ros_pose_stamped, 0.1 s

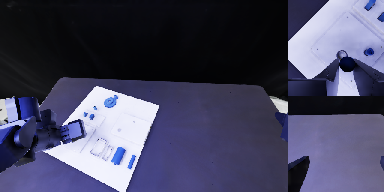R 354 -253 274, 77 -2 -64, -2 -100 0, 86. L 330 408 92, 40 19 -90, 43 -90 0, 13. Camera 178 94 543, 62 6 -78, 8 -100 -2
right_pose: {position: {x: 0.3539, y: -0.2528, z: 0.2738}, orientation: {x: 0.906, y: -0.009, z: 0.423, w: 0.005}}
right_gripper: {position: 0.0859}
left_pose: {position: {x: 0.3301, y: 0.4075, z: 0.0921}, orientation: {x: -0.950, y: -0.213, z: -0.223, w: 0.050}}
left_gripper: {position: 0.0125}

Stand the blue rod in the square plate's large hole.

right_pose: {position: {x: 0.3539, y: -0.2528, z: 0.2739}, orientation: {x: 0.906, y: -0.009, z: 0.424, w: 0.005}}
right_gripper: {position: 0.0860}
left_pose: {position: {x: 0.3343, y: 0.4089, z: 0.0835}, orientation: {x: -0.950, y: -0.213, z: -0.223, w: 0.050}}
left_gripper: {position: 0.0000}
